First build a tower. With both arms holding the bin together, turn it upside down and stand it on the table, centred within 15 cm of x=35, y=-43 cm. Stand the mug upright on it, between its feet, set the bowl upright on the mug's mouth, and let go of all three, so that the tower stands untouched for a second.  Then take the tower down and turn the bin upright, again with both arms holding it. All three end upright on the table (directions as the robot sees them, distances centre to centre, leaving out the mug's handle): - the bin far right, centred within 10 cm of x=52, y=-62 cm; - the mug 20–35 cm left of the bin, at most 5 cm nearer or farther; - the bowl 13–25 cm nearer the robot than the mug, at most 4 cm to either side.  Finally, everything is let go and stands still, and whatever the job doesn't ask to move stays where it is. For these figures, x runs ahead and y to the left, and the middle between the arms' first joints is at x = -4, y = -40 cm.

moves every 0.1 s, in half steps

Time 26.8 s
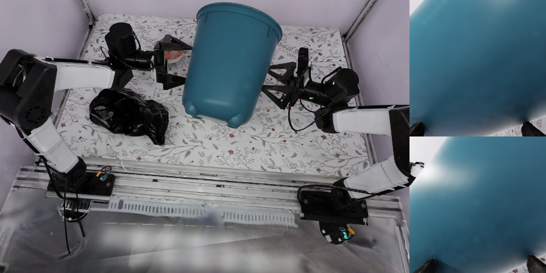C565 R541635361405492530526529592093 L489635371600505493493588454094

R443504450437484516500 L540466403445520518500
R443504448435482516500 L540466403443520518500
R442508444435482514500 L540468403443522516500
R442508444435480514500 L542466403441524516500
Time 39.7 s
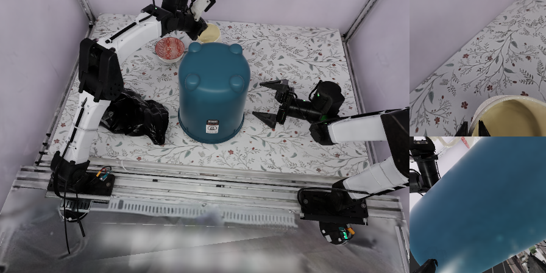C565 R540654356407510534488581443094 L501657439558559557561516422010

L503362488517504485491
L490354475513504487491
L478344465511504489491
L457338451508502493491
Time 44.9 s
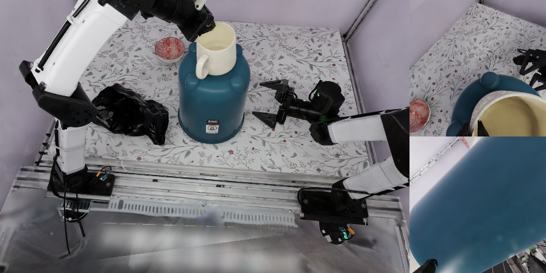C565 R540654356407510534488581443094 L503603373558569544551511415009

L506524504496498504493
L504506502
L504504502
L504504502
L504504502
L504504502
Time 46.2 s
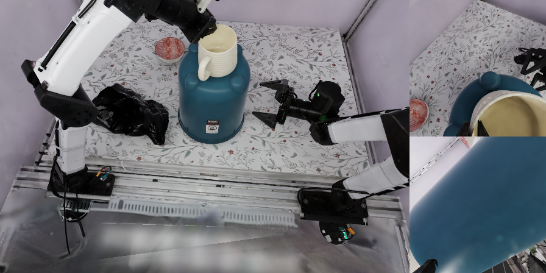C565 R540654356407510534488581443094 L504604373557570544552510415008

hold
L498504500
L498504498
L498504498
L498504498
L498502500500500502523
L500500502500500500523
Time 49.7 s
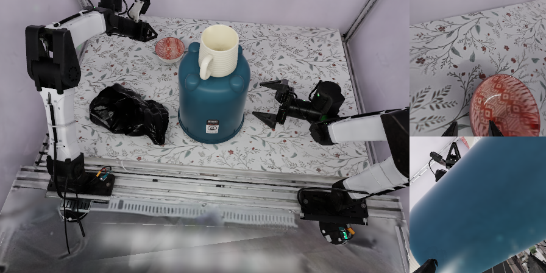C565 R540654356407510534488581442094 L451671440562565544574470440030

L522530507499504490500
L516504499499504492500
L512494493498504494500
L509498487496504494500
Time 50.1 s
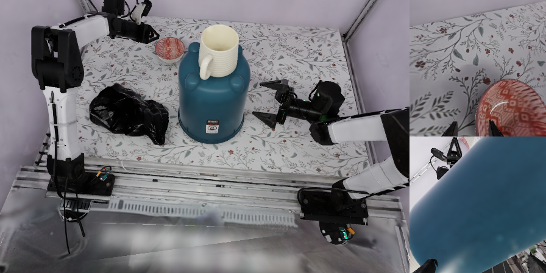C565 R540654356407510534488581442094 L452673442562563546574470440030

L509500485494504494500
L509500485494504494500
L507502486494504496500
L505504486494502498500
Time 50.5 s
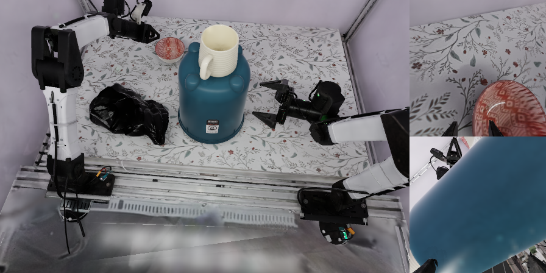C565 R540654356407510534488581442094 L453672442564562545573469439030

L503504488
L499506490
L497504492
L496504494
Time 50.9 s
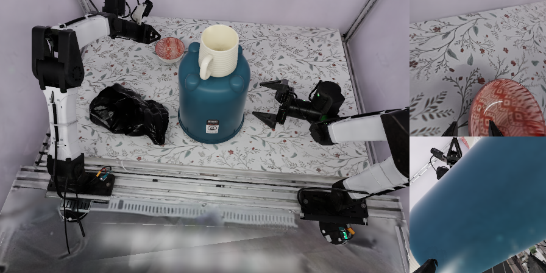C565 R540654356407510534488581442094 L453673441565563543572467439030

L496502496
hold
hold
L498496500
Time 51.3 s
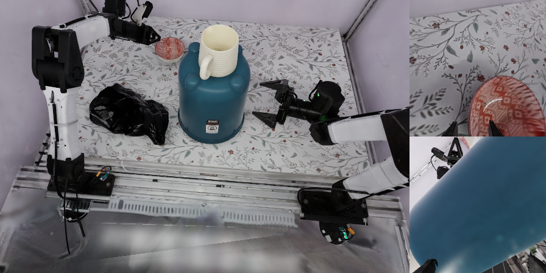C565 R540654356407510534488581442094 L453673440565563542572467440030

L498494502
L498494502
L498492504
L498492504
L498492504
L498492504
L498492504
L498492504
L498492504
L511510509
L521528515
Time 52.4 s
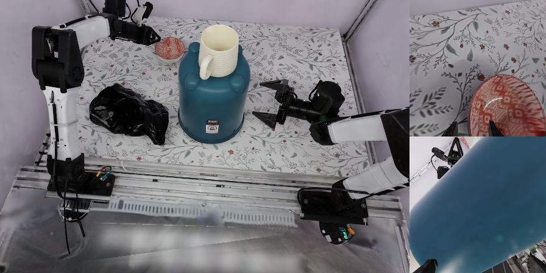C565 R540654356407510534488581442094 L453674440565564542572467440030

L529540518
L535556522
L533564522
L525564522
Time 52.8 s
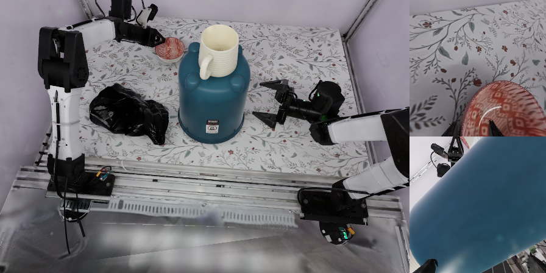C565 R540654356407510534488581442094 L458678441566563542571466439030

L515550519500498502491
L511534521502498502491
L507526520504498502486
L507526518502498502491
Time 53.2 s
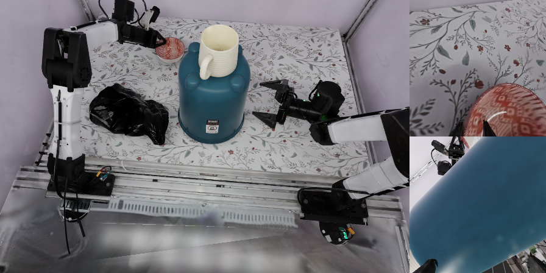C565 R540654356407510534488581442094 L459679442566562542571466439016

L507528512500498502494
L507530510
L507530510
L507528510
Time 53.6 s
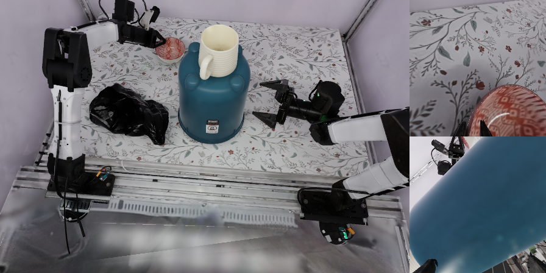C565 R540654356407510534488581442094 L459680442566562543572466439013

L507526508500498502487
L504518506500498502487
L500512502500498502492
L498512500498500502492
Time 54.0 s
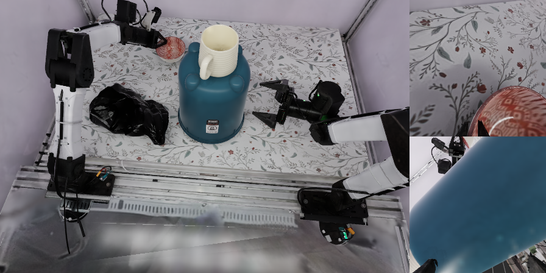C565 R540654356407510534488581442094 L460681444566562543572466439009

L496512500498500502492
L503466508508502499492
L509420515518504495492
L511382521526506492492
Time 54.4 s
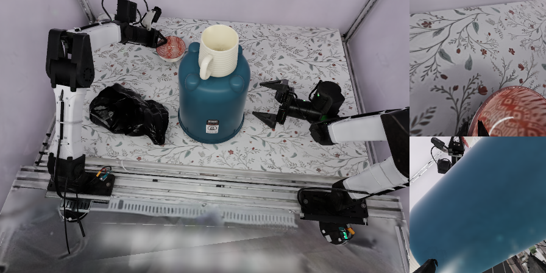C565 R540654356407510534488581442094 L460681444565562544572467439009

L516344525533508488492
L515352521531508488492
L513358509525508488492
L510360497521508489492
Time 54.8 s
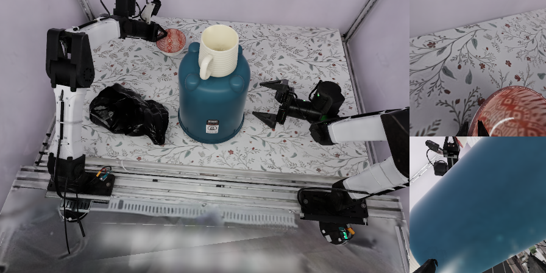C565 R540654356407510534488581442094 L461675448566559547572470437009

L511342483517506491492
L511344483517506491492
L511348487519506489492
L513334481521506489492
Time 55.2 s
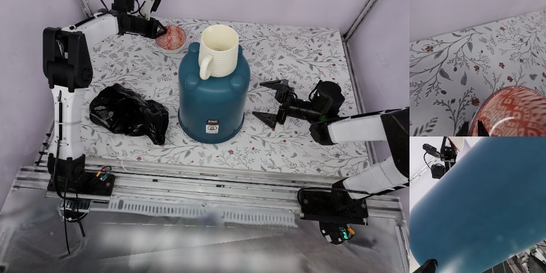C565 R540654356407510534488581442094 L461669446566559547572470437009

L509354483519506491492
L510332461515504491492
L510342465515504491492
L508354471515504491492
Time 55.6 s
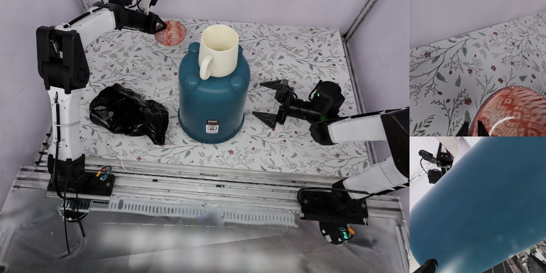C565 R540654356407510534488581442094 L462661443566558547571471436009

L509340457515504491492
L506332437511502491492
L504344444509500491492
L505358454513502489492
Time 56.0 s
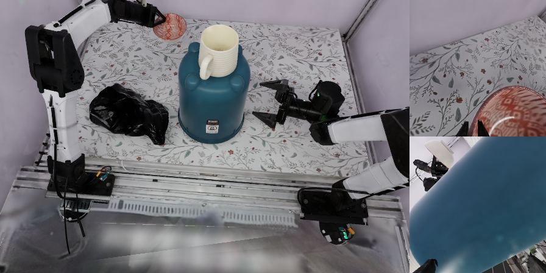C565 R540654356407510534488581442094 L463649439566558548571472435009

L504360444509500491492
L501364426502498494492
L502350404498496494492
L503356416503498492492
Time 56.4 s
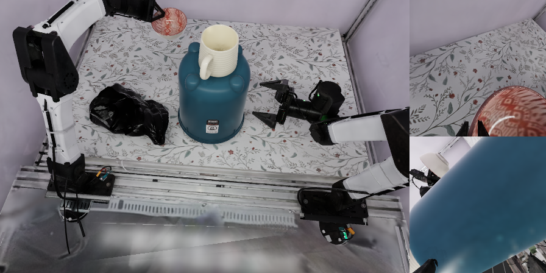C565 R540654356407510534488581442094 L464639432565559548572471437009

L502342410507498490492
L498346406505496492492
L497354394500492494492
L498378412500494494492
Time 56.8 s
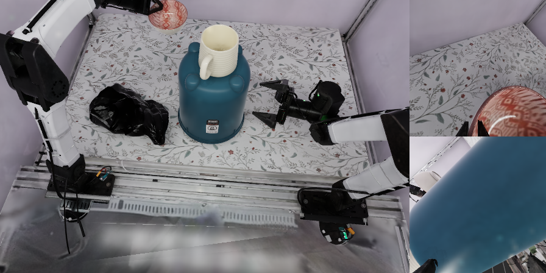C565 R540654356407510534488581442094 L465627423564559548573471438009

L500364408501494492492
L498356402503492492492
L493376418505494492492
L494366402505494492492
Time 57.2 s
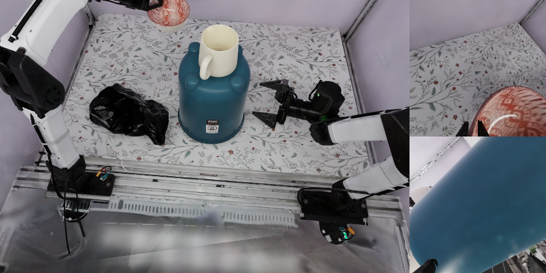C565 R540654356407510534488581442094 L467615412562562548575470441009

L497356392507492490492
L494376412507492490492
L497368398507492488492
L499366390507490488492
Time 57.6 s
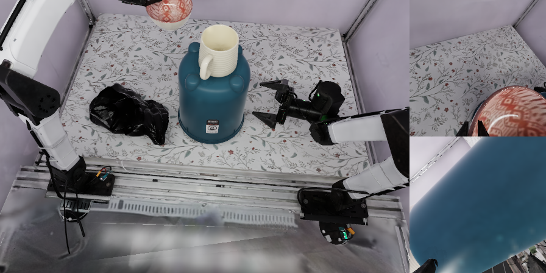C565 R540654356407510534488581442094 L469603401561562550576470443009

L494388410505490488492
L501380398507490486492
L507380389507490482492
L520370380509488477492
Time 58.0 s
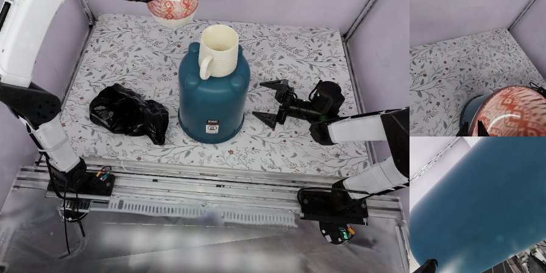C565 R540654356407510534488581442094 L474593389561560552578469445009

L514388401509490479492
L517404417509490477492
L518422437509488477492
L532430442509486477492
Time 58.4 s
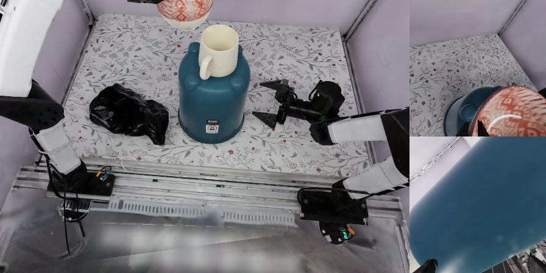C565 R540654356407510534488581442094 L482586378562557553577467446009

L553430446510490475492
L563430458512490471492
L561438480512488473492
L559474506507486482492
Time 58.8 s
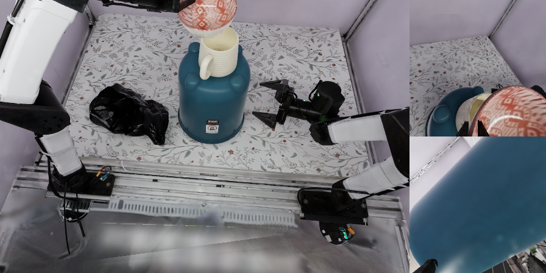C565 R540654356407510534488581442094 L494583370565553554575464445009

L555494520503486488492
L532510528500488496492
L510510525500490498492
L491496515500492498492
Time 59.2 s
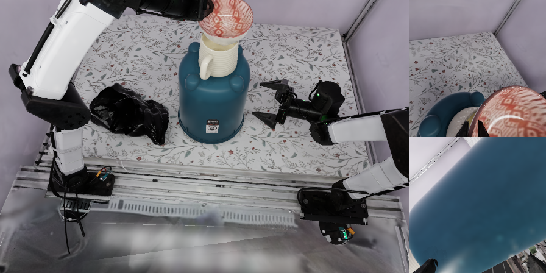C565 R540654356407510534488581442094 L502592374560558555579467448009

L484490503500494498492
L488490499500496496492
L490490501500496496492
L490492501500496496492
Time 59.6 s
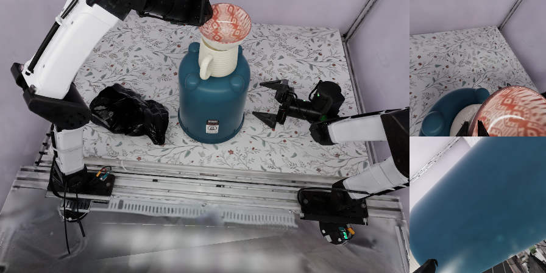C565 R540654356407510534488581442094 L502595374558562554580468450009

L488488499500496496492
L488492497498496498492
L488498497498498500492
L488502495496498502492
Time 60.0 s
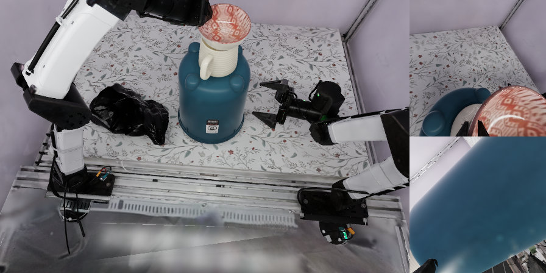C565 R540654356407510534488581442094 L501595374557562554581468450009

L488508495494498502492
L488510495494498504492
L488510495494500504492
L490508495494500504492
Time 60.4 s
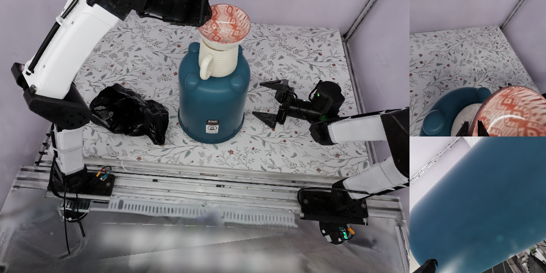C565 R540654356407510534488581442094 L501596374557562554581468451009

L490508495
L490508495
L490508493
L490506495
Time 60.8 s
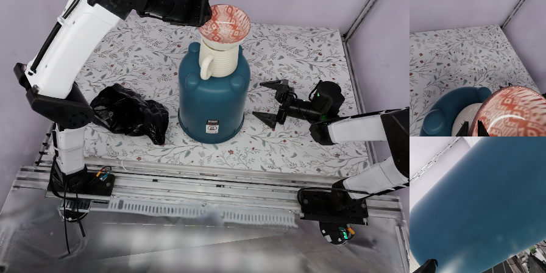C565 R540654356407510534488581442094 L501596374556563554582468452009

L490506495
L490506495
L494502494
L498500494
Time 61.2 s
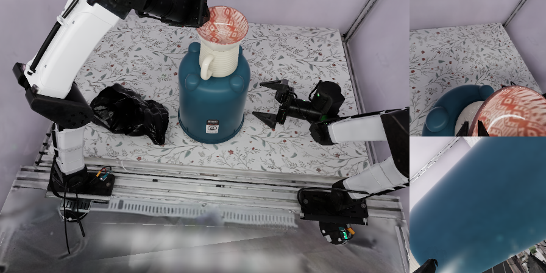C565 R540654356407510534488581442094 L500597374555564553582469453009

L498498496
L498498496
L498498494
L498498496
L498498496
L498498496
L498498496
L498498496
L498498496
L498498496
L498498496
L498498496
L498498496
hold
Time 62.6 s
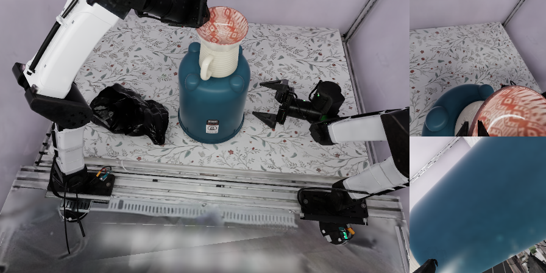C565 R540654356407510534488581442094 L500597374555565552582469452009

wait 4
L500484502504498494530
L502470504507498490530
L502470506507498490526
L507468512509498487500
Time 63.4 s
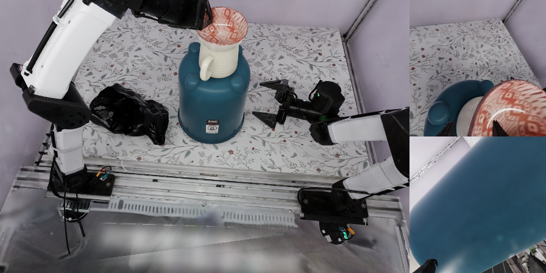C565 R540654356407510534488581442094 L499597372555566551582469451038

L511470513509496487500
L511472515509496487500
L503458512511494485500
L495446508513494483500
L490438507515494481500
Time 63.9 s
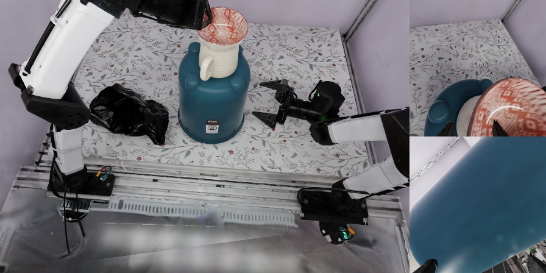C565 R540654356407510534488581442094 L498596372556566551581469451038

L486434505515494481500
L488442505513494481500
L494454506511494485500
L501466508509496487500
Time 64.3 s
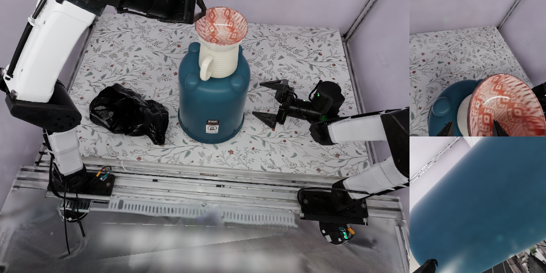C565 R540654356407510534488581442094 L495589369559561553580467450038

L503472510509496489500
L505476512507496490500
L507476514507496490500
L509478515507496490500
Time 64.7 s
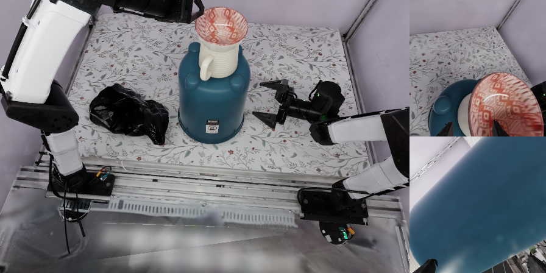C565 R540654356407510534488581442094 L494588368559561553580467450038

L511480517507496490500
L511480517507496490500
L511480517507496490500
L511482515507496492500
L509484513505496492500
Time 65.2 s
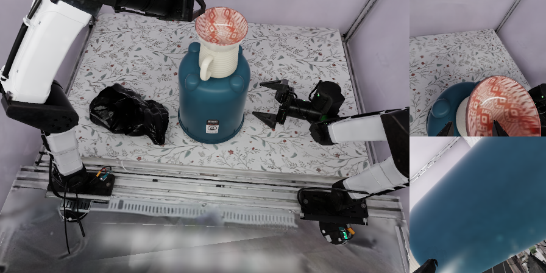C565 R540654356407510534488581442094 L495587369560559554579466449038

L507488510504496494500
L503492508
L500498504
hold
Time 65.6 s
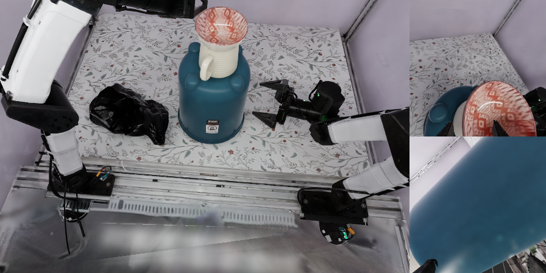C565 R540654356407510535488581442094 L495586370561556555578465449038

hold
L498504502
hold
hold
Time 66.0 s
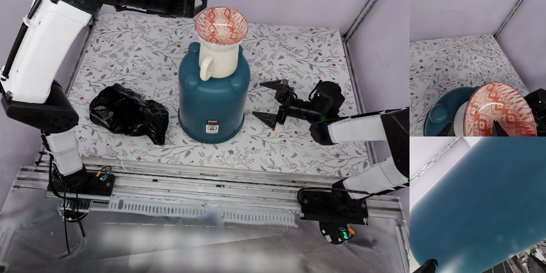C565 R540654356407510535488581442094 L495586370561556556579465450038

hold
hold
hold
hold
hold
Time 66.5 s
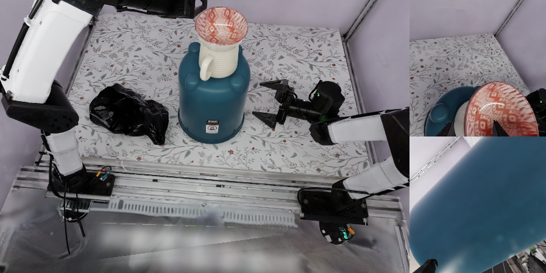C565 R540654356407510535488581442094 L495586370560557556579465450038

hold
hold
hold
hold
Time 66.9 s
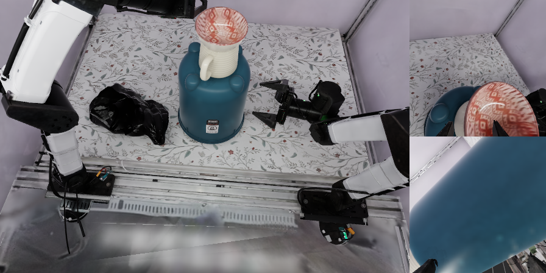C565 R540654356407510535488581442094 L495586370560557556579465450038

hold
hold
hold
L508520505498500504492
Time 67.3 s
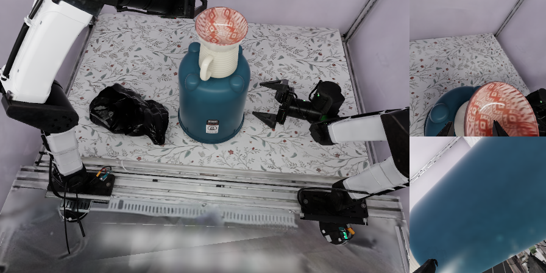C565 R540654356407510535488581442094 L495586370560557556579465450037

L517540513496500506492
L523556519495500508495
L525556520495498508500
L523538519
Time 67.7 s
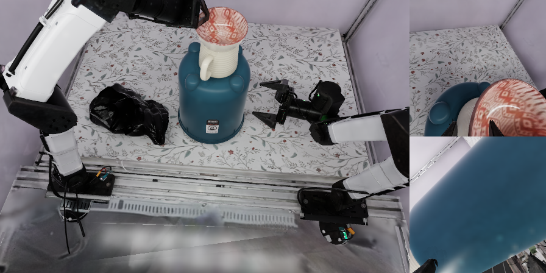C565 R540654356407510535488581442094 L498595372557562554581467451031

L521528517500498502500
L517526515498498504491
L513518511500500502491
L511514511500500502485
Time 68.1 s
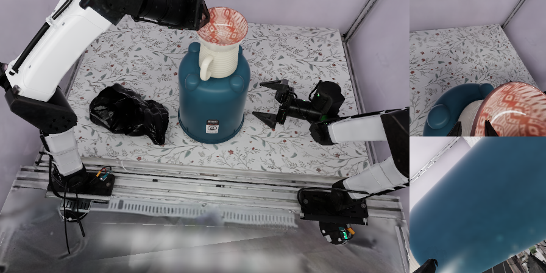C565 R540654356407510535488581442094 L499597373557562554581468452021

L511514509500500502491
L508514507498500502494
L506516506
L506516506
L508516505
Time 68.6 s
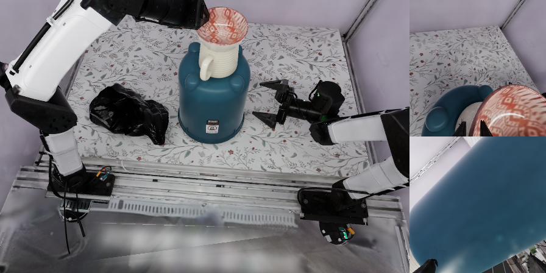C565 R540654356407510535488581442094 L499597373557562554581467452014

L508516503498500504487
L506516506498500504487
L504516504498500504493
L502516506498498504493
L504516504498500504493
L504468506506498494493
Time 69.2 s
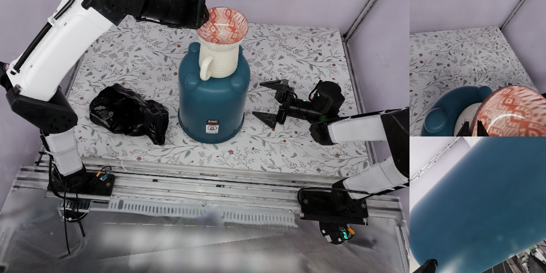C565 R540654356407510535488581442094 L500597374557561554581467451008

L502422506515498481493
L500384500522498471493
L489352489527500460493
L482348477529500458493
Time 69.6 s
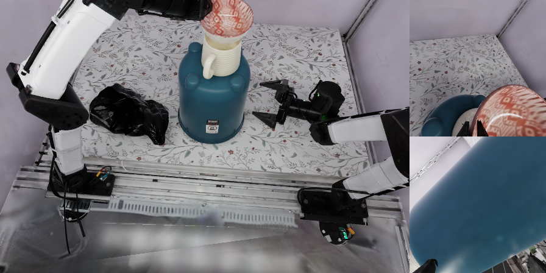C565 R540654356407510535488581442094 L502592376559557557580466451008

L482358471525502460494
L458376473522500467494
L432372474520500469494
L432374474520500469494
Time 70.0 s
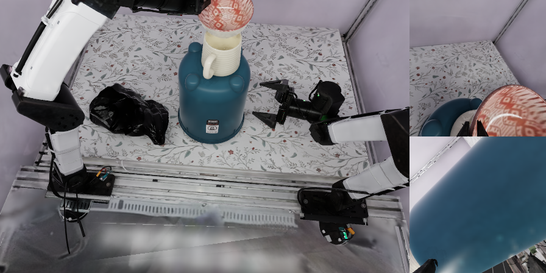C565 R540654356407510535488581442094 L499585375561552560579464450007

L414382477518502473494
L403406482513506483494
L405426486509510489494
L405448494508510493494
